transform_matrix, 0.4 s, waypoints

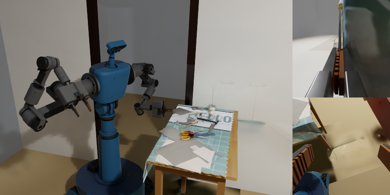R 350 -498 279, 66 1 -75, -2 -100 -3, 68. L 351 336 2, 98 17 5, 5 2 -100, 0. Base. Camera 1310 -1278 790, -56 76 -34, 80 59 0
right matrix: 0.749 -0.018 0.662 0.350 -0.034 -0.999 0.012 -0.498 0.661 -0.032 -0.750 0.279; gripper: 0.068
left matrix: 0.176 0.049 0.983 0.351 -0.984 0.023 0.175 0.336 -0.014 -0.999 0.052 0.002; gripper: 0.000
base: 0.000 0.000 0.000

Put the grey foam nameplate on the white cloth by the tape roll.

right matrix: 0.750 -0.017 0.661 0.350 -0.035 -0.999 0.013 -0.498 0.661 -0.033 -0.750 0.279
left matrix: 0.172 0.044 0.984 0.346 -0.985 0.018 0.171 0.334 -0.010 -0.999 0.046 0.000; gripper: 0.016
base: 0.000 0.000 -0.001
